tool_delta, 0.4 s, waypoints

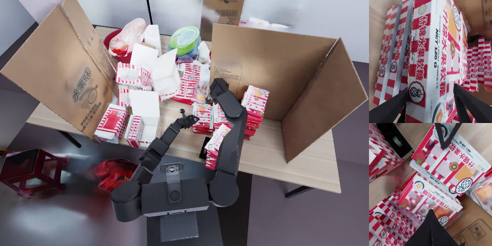R 185 1077 779, -11 99 -8, -56 0 83, 0. L 56 1243 747, 76 48 43, 53 -85 -1, 52. Camera 1390, -2 86 51, 100 2 0

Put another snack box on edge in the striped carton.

R500500500500500500501 L512569487498502507475
